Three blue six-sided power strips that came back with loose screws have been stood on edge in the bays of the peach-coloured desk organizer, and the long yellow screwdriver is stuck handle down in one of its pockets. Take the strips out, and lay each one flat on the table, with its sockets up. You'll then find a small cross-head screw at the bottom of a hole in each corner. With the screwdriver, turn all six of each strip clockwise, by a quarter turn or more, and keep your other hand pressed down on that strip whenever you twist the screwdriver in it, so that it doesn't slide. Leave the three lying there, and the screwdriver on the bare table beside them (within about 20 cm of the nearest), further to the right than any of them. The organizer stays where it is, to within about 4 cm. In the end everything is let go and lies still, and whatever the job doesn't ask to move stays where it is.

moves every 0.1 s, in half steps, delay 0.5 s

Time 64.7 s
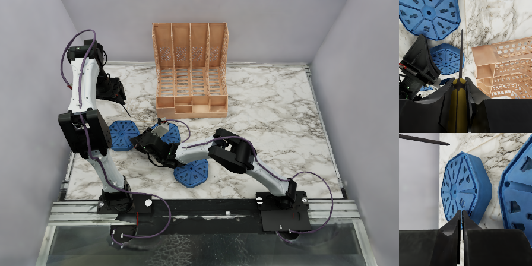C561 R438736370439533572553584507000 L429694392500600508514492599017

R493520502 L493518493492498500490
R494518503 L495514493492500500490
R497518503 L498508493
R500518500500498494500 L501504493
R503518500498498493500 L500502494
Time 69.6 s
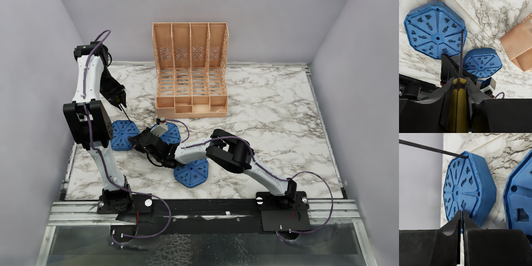C561 R436737371436529571550586509000 L428702391502600504582496557017

R504512498 L497504506503694508490
R504512498 L499504501503694508490
R504512498 L499504501503694506490
R504512498 L495504493499650504490
R504512498 L494504486497608503490
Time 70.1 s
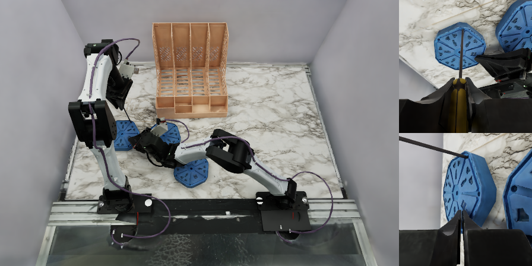C561 R436737371436529571550586509000 L429702390507600507581498442017

R504512498 L494480480503564506490
R504512498 L495458473510536504490
R504512498 L498450476513518504490
R504512498 L498442479514510502490
R504512498 L494450480510464501490
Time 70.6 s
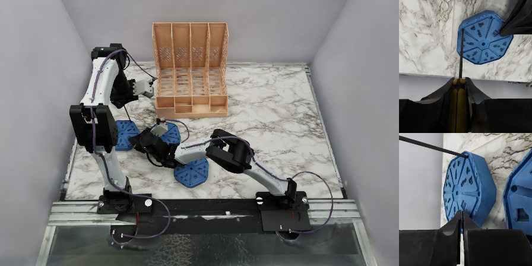C561 R436737371436529571550586509000 L429702390510599504502503400017

R504512498 L492466482506420497490
R504512498 L480476487502376491490
R504512498 L467480491504350490490
R504512498 L450488492501332487490
R504512498 L445494492499322486490
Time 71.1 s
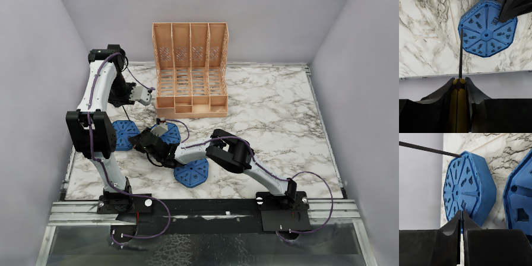C561 R436737371436529571550586509000 L428698388508599506482508402017

R504512498 L449494496499318486490
R504512498 L457494499501318484490
R504512498 L475494501501322484490
R504512498 L487492505499326483490
R504512498 L500490511499330486490
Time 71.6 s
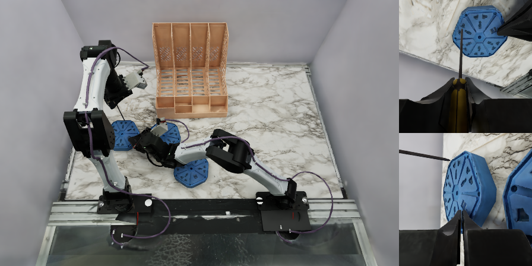C561 R436737371436529571550586509000 L423696387505599511551507414017

R504512498 L508490515499332486490
R504512498 L509490517499342486490
R504512498 L506488517498350487490
R504512498 L503490514500392492490
R504512498 L505490510500432494490
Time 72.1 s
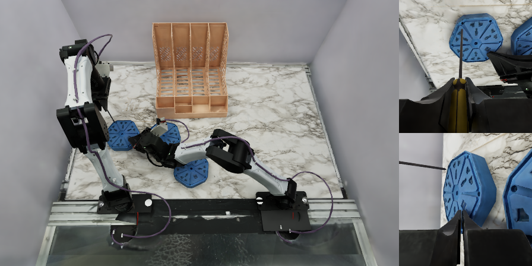C561 R436737371436529571550586509000 L413698387499599510599499511017

R504512498 L506492505500464497490
R504512498 L504492501501480499490
R504512498 L503492500501488499490
R504512498 L503492500501492499490
R504512498 L501492499
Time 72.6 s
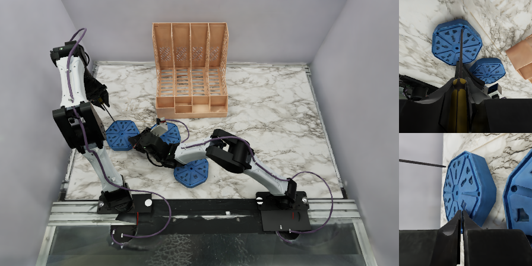C561 R436737371436529571550586509000 L413698390498600507567496574017

R504512498 L500492500
R504512498 L500492500
R504512498 L500492500
R504512498 L499492501
R504512498 L499492501
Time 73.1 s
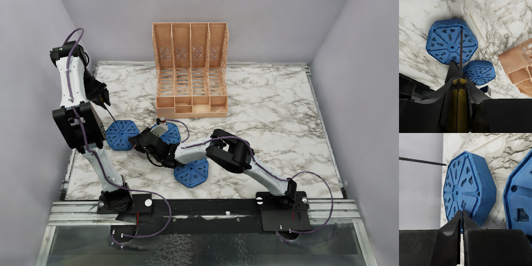C561 R436737371436529571550586509000 L413698390498600507558495581017

R504512498 L499492501
R504512498 L499492501
R504512498 L500494503
R504512498 L500494503
R504512498 L500496503
R504512498 L500496503
R504512498
R504512498
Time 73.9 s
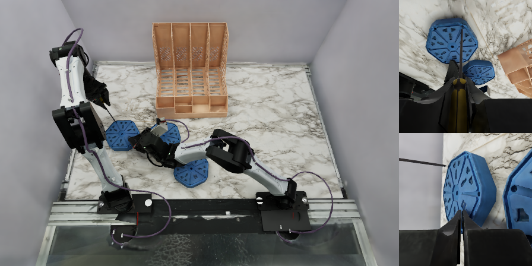C561 R436737371436529571550586509000 L413698390498600506557496582017

R504512498
R504512498 L500498500500492500490
R504512498 L499498501500484500490
R504512498 L497498500500488500490
R504512498 L497498500500492500490
R504512498 L497508500497496500490
R504512498 L497516500496498499490
R504512498 L497522503493498499490
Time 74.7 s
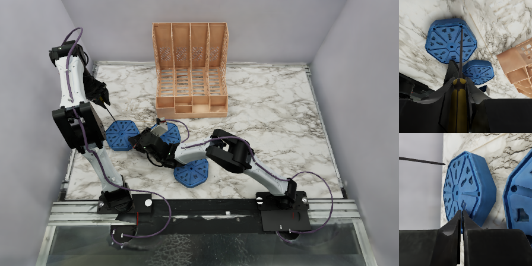C561 R436737371436529571550586509000 L413698390498600507557495582017

R504512498 L499526501491498498490
R504512498 L499526501491498498490
R504512498 L499526501491498498490
R504512498 L499526501491498498490
R504512498 L499526501491498498490
R504512498 L499524501491498498490
R504512498 L497518500494498497490
R504512498 L499510499
R504512498
R504512498
R504512498
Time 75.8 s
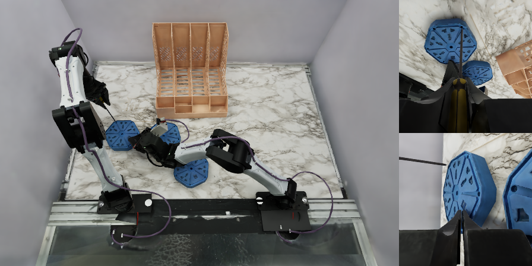C561 R436737371436529571550586509000 L412699391499600506554496584017

R504512498
R504512498
R504512498
R504512498
R504512498
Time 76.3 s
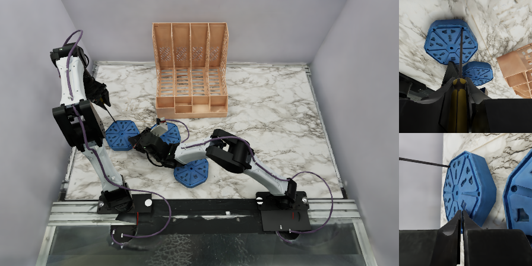C561 R436737371436529571550586509000 L412701391500600504554497584017

R504512498
R504512498
R504512498 L506502500497502500490
R504512498 L513508498
R504512498 L501508499496500499490
R504512498 L490508496497496500490
R504512498 L491506498500548503490
R504512498 L499508501503600506490
R504512498 L500506500505646507490
R504512498 L497506500506670511490
R504512498 L492506500506680511490
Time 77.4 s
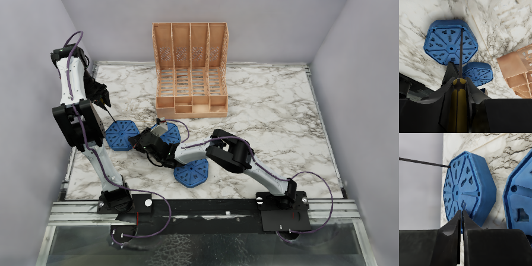C561 R436737371436529571550586509000 L412702391500600503553497585017

R504512498 L485508502505684510490
R504512498 L480508506502686510490
R504512498 L478506512502686510490
R504512498 L485506516502688510490
R504512498 L488506519502688510490
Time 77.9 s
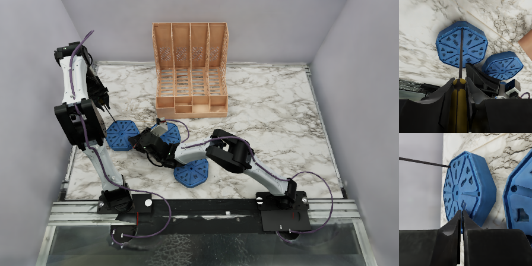C561 R436737371436529571550586509000 L413702390501600507591496541017

R504512498 L496506513500686508490
R504512498 L500506508502686507490
R504512498 L503506508500682506490
R504512498 L503506508502680504490
R504512498 L500506500499632504490
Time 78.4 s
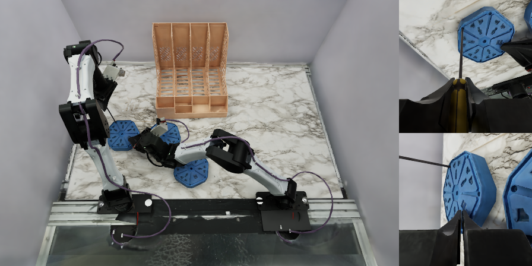C561 R436737371436529571550586509000 L412702389506600508582500442017

R504512498 L498506490497584503490
R504512498 L501484484502546504490
R504512498 L501460482507524507490
R504512498 L501452482510514507490
R504512498 L502448483512510505490
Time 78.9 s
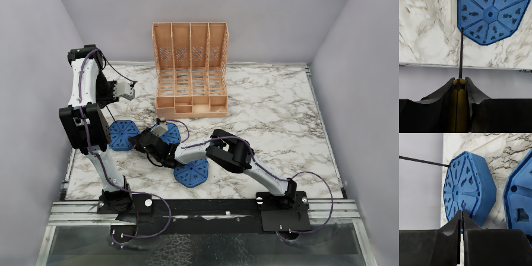C561 R436737371436529571550586509000 L411702389510599504485505401017

R504512498 L506464481506466505490
R504512498 L508482480500422503490
R504512498 L506494470496380502490
R504512498 L506496464497358503490
R504512498 L500498456499342501490
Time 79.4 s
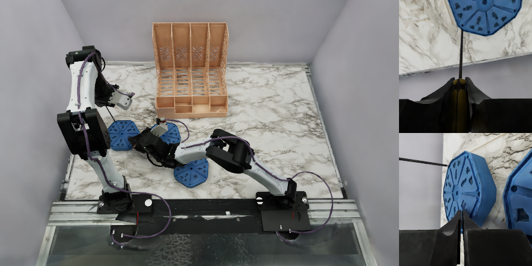C561 R436737371436529571550586509000 L411698388508599507468509406017

R504512498 L494502451500332503490
R504512498 L490504452501322501490
R504512498 L488506454503316497490
R504512498 L487510467504312496490
R504512498 L492512479505310494490
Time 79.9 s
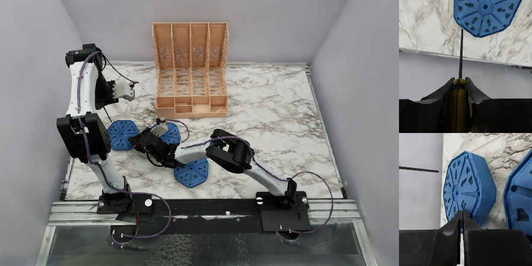C561 R436737371436529571550586509000 L412695382500599510527510404017

R504512498 L503512497507312493490
R504512498 L507510510508312494490
R504512498 L508506515510322495490
R504512498 L506502520508332497490
R504512498 L504502520506382497490
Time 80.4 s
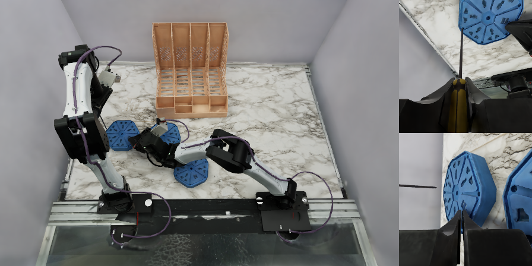C561 R436737371436529571550586509000 L410696376493599509594510467017

R504512498 L503500517503428500490
R504512498 L503500511500464500490
R504512498 L503500508500482500490
R504512498 L502500507499492501490
R504512498 L500500506
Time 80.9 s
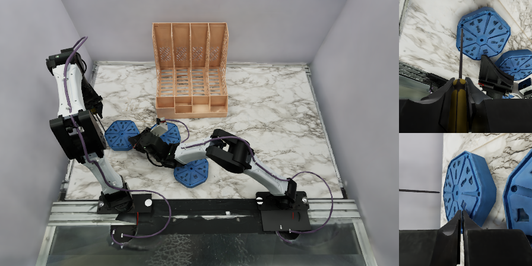C561 R436737371436529571550586509000 L408697377490599503570505571017

R504512498 L499500504
R504512498 L499500504
R504512498 L496500504
R504512498
R504512498
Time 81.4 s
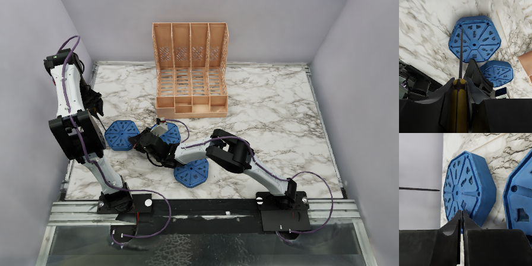C561 R436737371436529571550586509000 L409697378490599502558504581017

R504512498
R504512498
R504512498
R504512498
R504512498 L503500497500516500490
